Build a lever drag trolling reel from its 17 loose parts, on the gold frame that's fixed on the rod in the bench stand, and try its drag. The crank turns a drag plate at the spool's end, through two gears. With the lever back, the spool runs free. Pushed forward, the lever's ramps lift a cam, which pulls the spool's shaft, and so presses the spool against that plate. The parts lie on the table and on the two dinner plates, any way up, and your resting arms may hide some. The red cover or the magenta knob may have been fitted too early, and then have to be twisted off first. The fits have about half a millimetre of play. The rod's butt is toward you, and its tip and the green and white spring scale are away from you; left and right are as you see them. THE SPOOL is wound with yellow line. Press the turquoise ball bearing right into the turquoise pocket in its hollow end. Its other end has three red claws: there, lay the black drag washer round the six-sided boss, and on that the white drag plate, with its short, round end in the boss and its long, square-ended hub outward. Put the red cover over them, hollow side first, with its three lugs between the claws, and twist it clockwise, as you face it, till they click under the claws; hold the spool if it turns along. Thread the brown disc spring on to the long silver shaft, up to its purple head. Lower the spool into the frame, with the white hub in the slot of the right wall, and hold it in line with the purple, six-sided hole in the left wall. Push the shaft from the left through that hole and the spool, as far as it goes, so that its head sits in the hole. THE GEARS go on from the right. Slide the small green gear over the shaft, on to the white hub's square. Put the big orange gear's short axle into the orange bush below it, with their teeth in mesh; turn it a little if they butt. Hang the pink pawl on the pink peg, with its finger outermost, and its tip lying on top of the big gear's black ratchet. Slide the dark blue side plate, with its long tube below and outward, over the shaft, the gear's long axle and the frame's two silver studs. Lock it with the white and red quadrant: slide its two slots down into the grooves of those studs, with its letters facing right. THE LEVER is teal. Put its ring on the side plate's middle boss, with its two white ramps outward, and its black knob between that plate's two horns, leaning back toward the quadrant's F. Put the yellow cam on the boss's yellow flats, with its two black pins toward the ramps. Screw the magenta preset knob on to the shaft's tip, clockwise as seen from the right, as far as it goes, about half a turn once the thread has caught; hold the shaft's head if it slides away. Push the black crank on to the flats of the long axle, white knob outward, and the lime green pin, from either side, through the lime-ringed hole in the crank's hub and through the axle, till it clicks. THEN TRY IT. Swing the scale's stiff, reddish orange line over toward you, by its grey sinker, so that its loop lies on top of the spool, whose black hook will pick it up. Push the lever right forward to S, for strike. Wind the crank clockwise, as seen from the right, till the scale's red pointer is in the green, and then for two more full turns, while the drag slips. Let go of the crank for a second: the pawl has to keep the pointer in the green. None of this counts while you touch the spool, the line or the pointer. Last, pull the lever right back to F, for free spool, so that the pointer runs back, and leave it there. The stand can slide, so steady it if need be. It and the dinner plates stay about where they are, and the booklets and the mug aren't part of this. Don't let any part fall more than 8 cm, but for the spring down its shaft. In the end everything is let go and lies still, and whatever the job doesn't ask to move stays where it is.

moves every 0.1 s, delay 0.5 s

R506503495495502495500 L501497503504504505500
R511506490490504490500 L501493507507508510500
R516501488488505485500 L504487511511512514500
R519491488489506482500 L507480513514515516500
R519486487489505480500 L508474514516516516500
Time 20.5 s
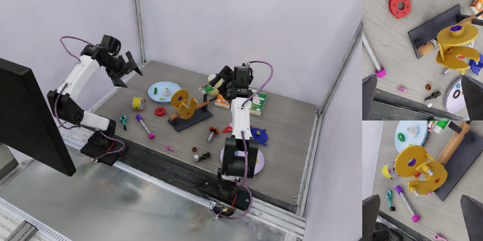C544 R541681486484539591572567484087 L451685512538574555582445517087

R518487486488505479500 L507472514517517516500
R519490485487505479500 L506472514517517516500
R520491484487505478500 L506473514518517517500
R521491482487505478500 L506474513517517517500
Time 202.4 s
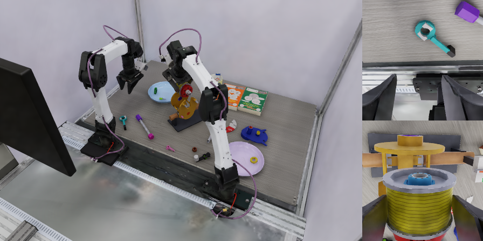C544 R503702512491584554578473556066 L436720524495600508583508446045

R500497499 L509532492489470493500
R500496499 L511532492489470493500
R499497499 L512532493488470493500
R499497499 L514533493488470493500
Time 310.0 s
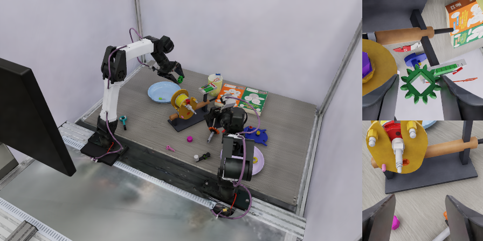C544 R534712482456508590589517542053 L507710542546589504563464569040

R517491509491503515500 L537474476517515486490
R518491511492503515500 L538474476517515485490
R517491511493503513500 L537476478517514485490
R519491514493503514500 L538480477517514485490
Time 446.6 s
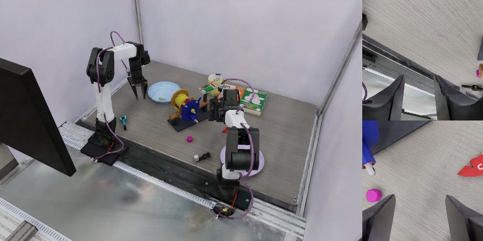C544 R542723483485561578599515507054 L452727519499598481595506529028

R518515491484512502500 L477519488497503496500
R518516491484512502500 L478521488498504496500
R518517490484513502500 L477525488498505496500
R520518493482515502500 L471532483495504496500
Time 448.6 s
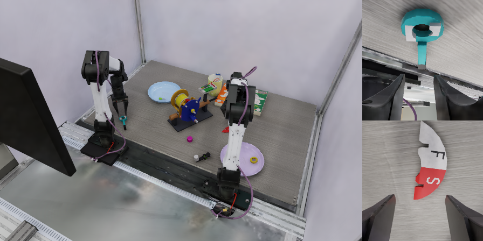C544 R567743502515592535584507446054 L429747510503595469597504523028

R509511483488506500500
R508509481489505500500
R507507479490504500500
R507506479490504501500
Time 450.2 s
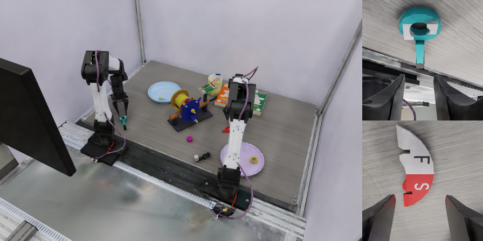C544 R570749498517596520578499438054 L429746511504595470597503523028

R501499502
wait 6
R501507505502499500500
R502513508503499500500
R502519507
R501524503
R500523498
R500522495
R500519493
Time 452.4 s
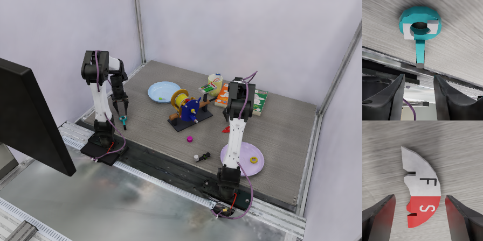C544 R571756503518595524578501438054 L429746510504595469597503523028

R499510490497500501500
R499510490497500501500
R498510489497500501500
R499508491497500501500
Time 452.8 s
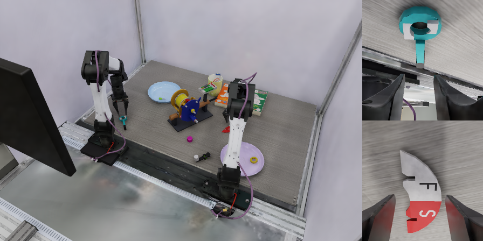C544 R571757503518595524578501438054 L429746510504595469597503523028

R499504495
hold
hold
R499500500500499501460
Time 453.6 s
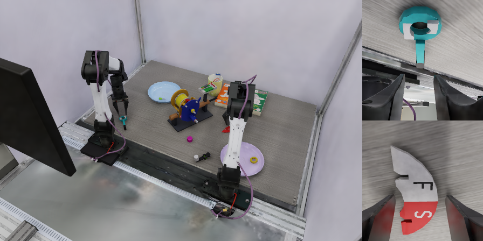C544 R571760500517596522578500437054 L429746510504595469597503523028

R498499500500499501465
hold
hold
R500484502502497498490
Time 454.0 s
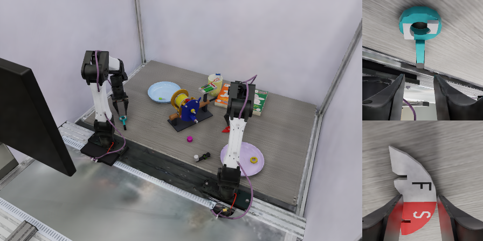C544 R571760500517596522578500437036 L429746510504595469597503523028

R501468505504495496490
R497458503508490492490
R494449502513486488490
R490447502517483484490
R486454500518481482490
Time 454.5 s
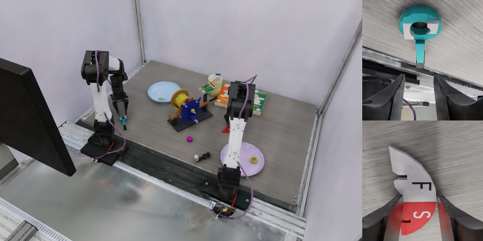C544 R571760500517596522578500438036 L429746510504595469597503523027

R486463503518480481490
R488469503518481480490
R490469505519481480490
R490466507520482480490
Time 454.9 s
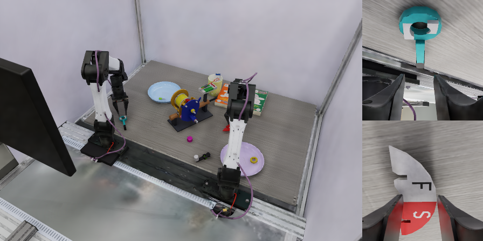C544 R570751499519594529584500446036 L429746510504595469597503523027

R490463510522482480490
R490462510522482480490
R488463509522482480490
R488463509522482481490
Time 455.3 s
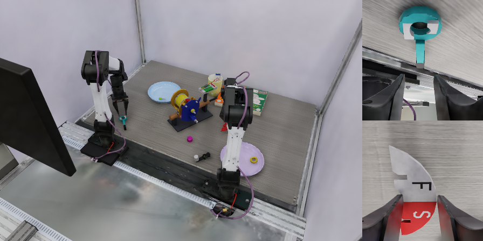C544 R564745496523587544593493465036 L429746510504595469597503523027

R487463509522482481490
R487463509523482481490
R486462509523482482490
R485462508523482482490
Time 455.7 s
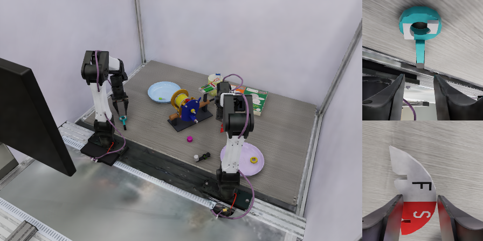C544 R559740495525576560597482483036 L429746510504595469597503523027

R484461509524482483490
R483461508524481483490
R482461508524481483490
R480460507524480484490
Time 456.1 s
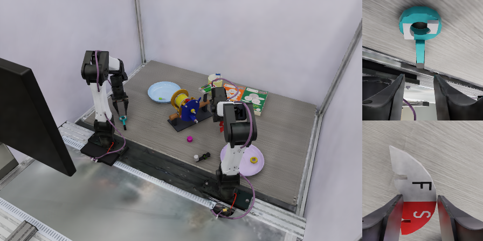C544 R554735494521564574595469500036 L429746510504595469597503523027

R477460507524480485490
R475460506524479485490
R474461506524479486490
R474461505524478486490
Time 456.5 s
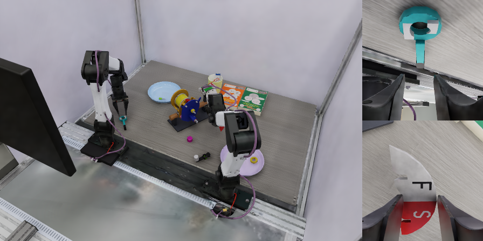C544 R549730494514550585588454512036 L429746510504595469597503523027

R474461504524478486490
R473460503524478486490
R472460502524477486490
R471461501524477486490
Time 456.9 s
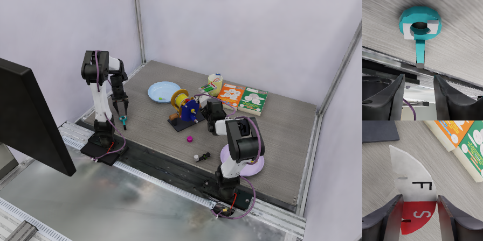C544 R544725494502537593576439522036 L429746510504595469597503523027

R471462500524477486490
R472462499525477486490
R473463499524477486490
R474466498524477486490
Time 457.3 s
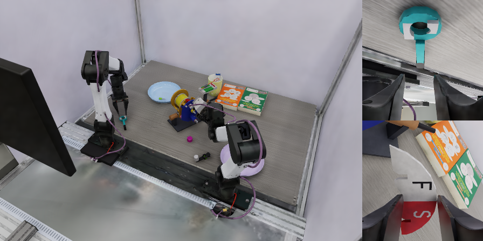C544 R538721493488525596562426527036 L429746510504595469597503523027

R475470498522478486490
R475473496522478486490
R475474496522478486490
R475474495522477485490
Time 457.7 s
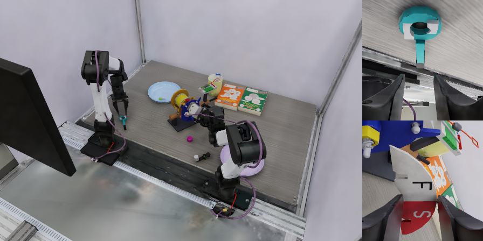C544 R529716493469514594545415527036 L429746510504595469597503523027

R476475495521478485490
R475475495521478485490
R477474499521480487490
R480473503520482488490
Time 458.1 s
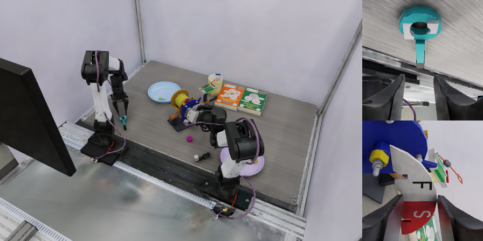C544 R523713492452507587527407523036 L429746510504595469597503523027

R483473508518486491490
R485473509516490494490
R487478508513492497490
R489482508511494498490
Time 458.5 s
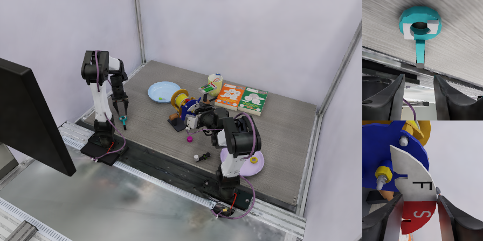C544 R517712491436506576510402516036 L429746510504595469597503523027

R490482509510496499490
R490480509510496499490
R491479509509497499490
R492480506509497500490
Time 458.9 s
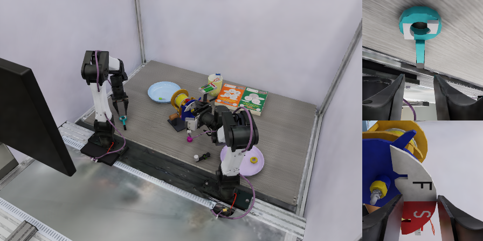C544 R513711492428505569501400508036 L429746510504595469597503523027

R493481504508498501490
R493484503506498501490
R494483502506498501490
R494482502506498501490
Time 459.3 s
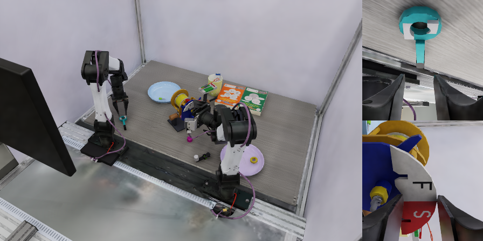C544 R511711494426505567499400506036 L429746510504595469597503523027

R494482502506498501490
R495483502506499501490
R496487501505499501490
R498493500
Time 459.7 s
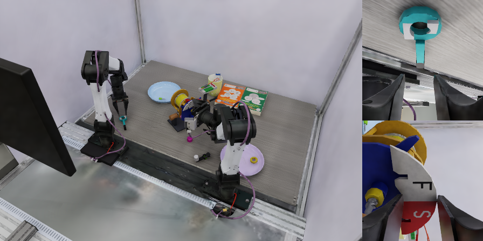C544 R511711495426504567498400504036 L429746510504595469597503523027

R500497500
hold
hold
hold
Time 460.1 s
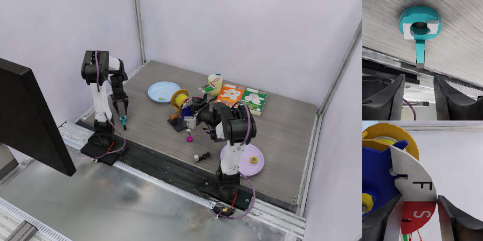C544 R509707495425501566499400500036 L429746510504595469597503523027

hold
hold
R499503502
R498504503498500500490
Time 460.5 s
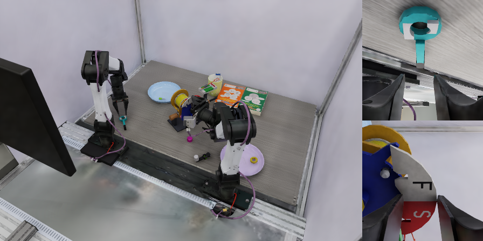C544 R509706495424499566499400498036 L429746510504595469597503523027

R497504503
R497504503
R498506503
R499507503
R500506502
R500503501
R501502501
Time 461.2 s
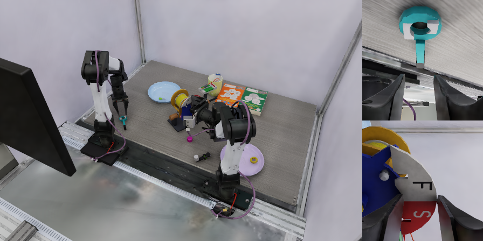C544 R508705495424499565499400497036 L429746510504595469597503523027

R501502501
R501502501
R501502501
R501502501
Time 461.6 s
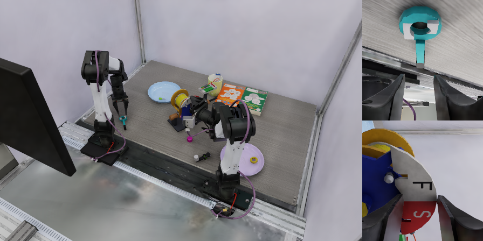C544 R508707496424500565499400499036 L429746510504595469597503523027

R501502501
hold
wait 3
R501500501
R501501501
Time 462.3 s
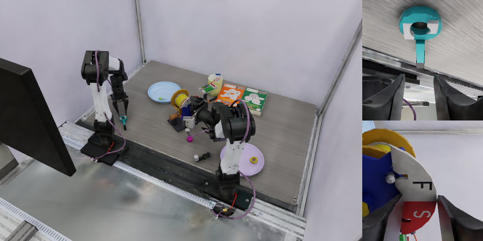C544 R508707496424500565499400499036 L429746510504595469597503523027

R501501501
R501502501
R501502501
R501503501
R501504500
R501504500
R501505500
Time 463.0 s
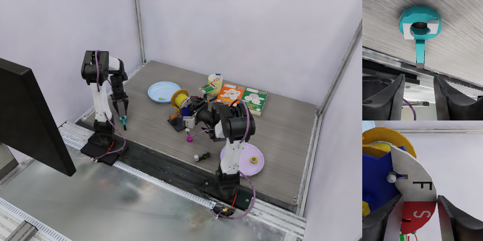C544 R508708496424500565499400499036 L429746510504595469597503523027

R501506500
R502508499
R502509499
R502510499
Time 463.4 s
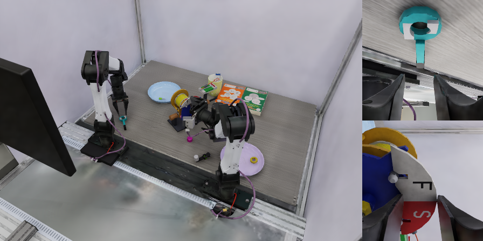C544 R508708496424500565499400499036 L429746510504595469597503523027

R502512499
R502513499497501499490
R502514498497501499490
R502514498496501499490
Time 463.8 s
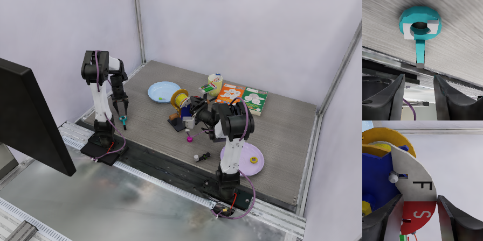C544 R508708497424499565499400497036 L429746510504595469597503523027

R502514499496501499490
R502513499496501499490
R502513499496501499490
R502512499496501499490
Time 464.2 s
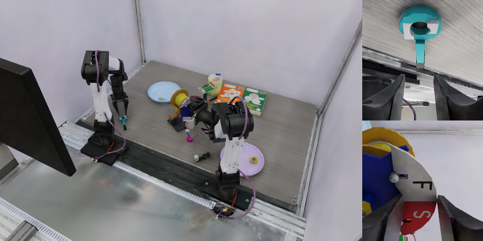C544 R508708497424498565499400496036 L429746510504595469597503523027

R502512499496501499490
R502512499496502499490
R502512499496502499490
R503513499496502499490
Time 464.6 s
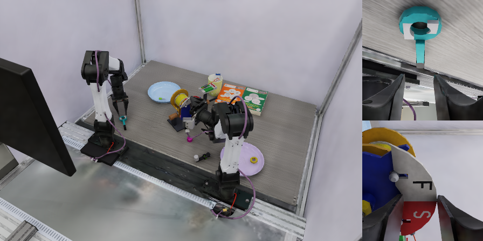C544 R508708497424497565499400495036 L429746510504595469597503523027

R503513498496501499490
R503514497496501499490
R503514497496501499490
R503514497496501499490
R503514497495501499490
R503514497495501499490
R503514497495501499490
R502513497495501499490
R502512498496501499490
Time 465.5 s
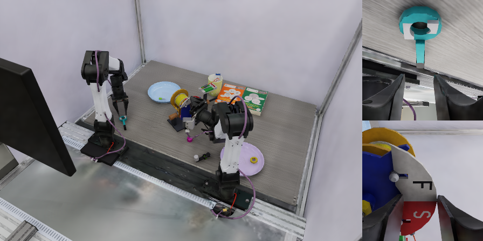C544 R508708497424497565499400495036 L429746510504595469597503523027

R502512498496501499490
R501512498496501499490
R501511498496501499490
R501511498496501499490
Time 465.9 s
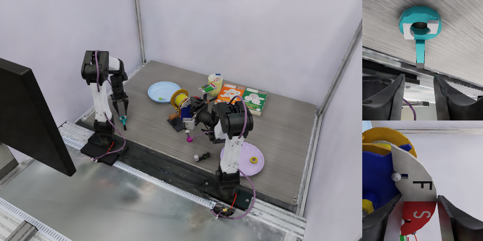C544 R508709496424498565499400495036 L429746510504595469597503523027

R501511498495500499490
R501512498495500499490
R501514499494500499490
R500515499494500499490
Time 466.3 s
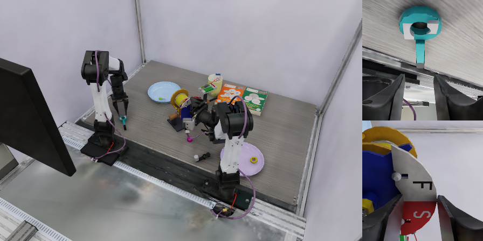C544 R508709496424497565499400495036 L429746510504595469597503523027

R500516499494500499490
R500517499493500499490
R501518500493500499490
R501519500492500499490
R501521500492500499490
R500521499492500499490
R500520499492500499490
R500520499492500499490
R501519499491500500490
R501519499491500500490
R501518499491500500490
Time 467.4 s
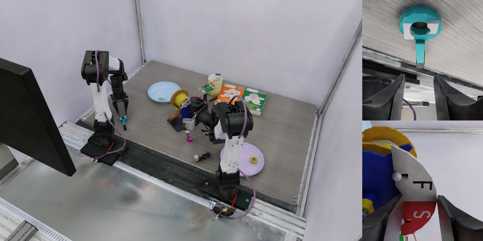C544 R508709496424497565499400494036 L429746510504595469597503523027

R500515498493500500490
R500514498493500500490
R500514498493500500490
R501515499493500500490
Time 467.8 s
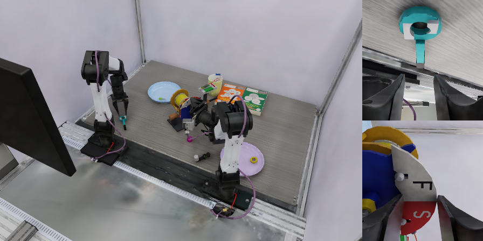C544 R508710497424499565498400496036 L429746510504595469597503523027

R501516500493500500490
R500516500493500500490
R500516500493500500490
R500509500496500500490
R501502501499500500490
R500502501
R500502501
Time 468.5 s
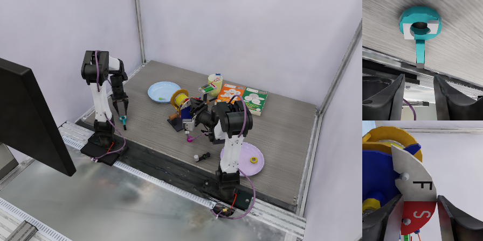C544 R508711497424499565498400496036 L429746510504595469597503523027

R500502500
R500503501
R500502501
R500502501
R501502501
R500502501
R500502501499500500514
R500502501499500500506
R501502501499500500506
hold
R500498501
R499498501
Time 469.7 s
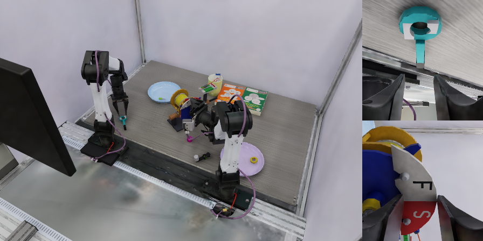C544 R508711497424499565498400496036 L429746510504595469597503523027

R499498501
R499498501
R499498501
R499498501
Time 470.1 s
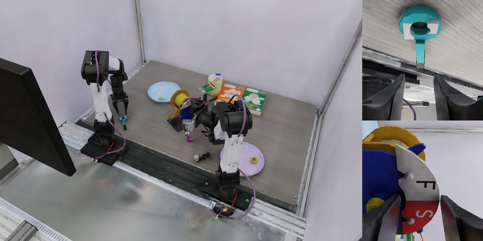C544 R508712497424500565498400497043 L429746510504595469597503523027

R499498501
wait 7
R501498499 L501508501501500499500
R502496499 L501516503
R505496495 L501523501502501498500
R509495492 L502527500
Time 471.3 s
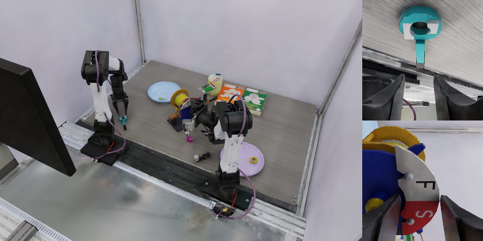C544 R508712497424500565498400497043 L429746510504595469597503523027

R513495488 L501525498501501498500
R514495485 L502521499500501498500
R511497482 L501518499
R506498485 L501513500
R504498486501497500500 L502508501
R504498487 L502505502
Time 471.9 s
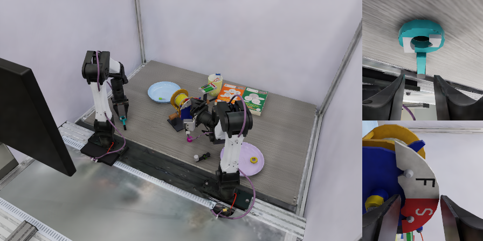C544 R511711497425500566498400497043 L429752509504595469597504523027

R506498486 L502504502
R506497485 L501503501
R505497485 L501503500
R503498487 L501503500
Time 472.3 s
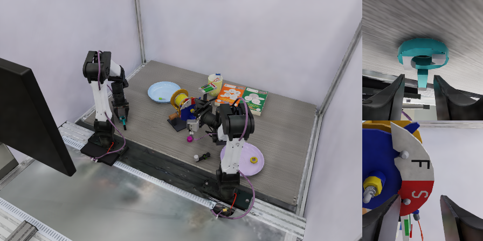C544 R514710495425500566498400497043 L429755508504595468597504523027

R501499489 L501502500
R500500491
R499500491
R500500491
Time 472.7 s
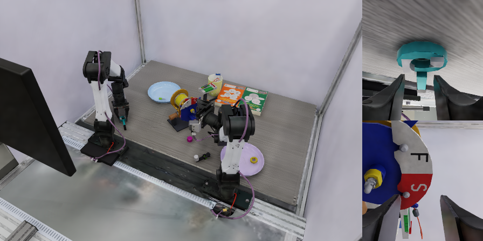C544 R516710493425499566498400496043 L429756508504595469597503522027

R500500492
R500499493
R500498497
hold
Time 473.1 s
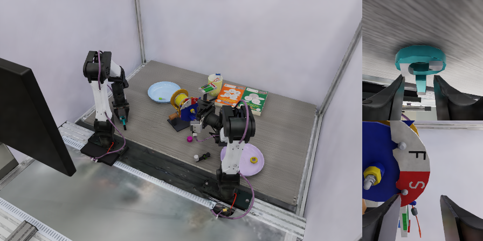C544 R516710492424499565498400496043 L429756508505595469598502521027

hold
hold
L500500499499500500473
L500500500500500500473
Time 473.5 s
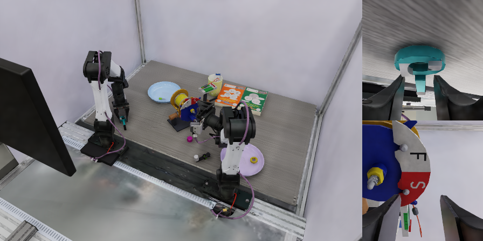C544 R516710490424499565498400497043 L429756508505595469598502522027

L500500499500500500484
L500500500500500500492
L500500500500500500492
L500500500500500500492
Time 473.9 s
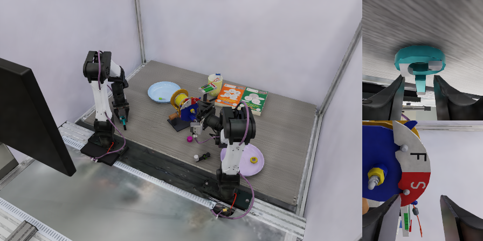C544 R516710490424499565498400497043 L429756508505595469598502522017

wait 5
R506487496497500507500 L505485498499498497492
R513474493493501515500 L510470497499496495492
R512462494492500521500 L520459501503494490492
R505458496491499524500 L529451508509492486492
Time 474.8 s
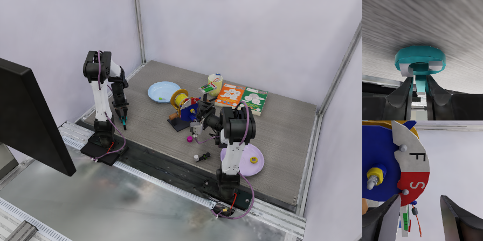C544 R516709490424499565498400496043 L429756508505595469598502522010

R498464501490498526482 L536452513513489483492
R497463506490499527482 L541456512513488481492
R497458510492500528487 L543461510511488479492
R498455511493501529500 L545462510511488478492
R499456511493502529500 L545463511512487478492
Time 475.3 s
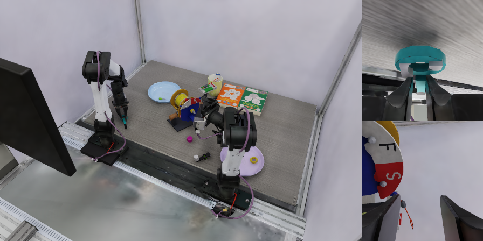C544 R520699488426489566513401498043 L432750508513595470597495525010

R500458510493503530500 L546464513513487477492
R500459510493503530500 L546465513513487477492
R501460511494504530500 L546466514513487477492
R502462511494504530500 L546464515514487476492
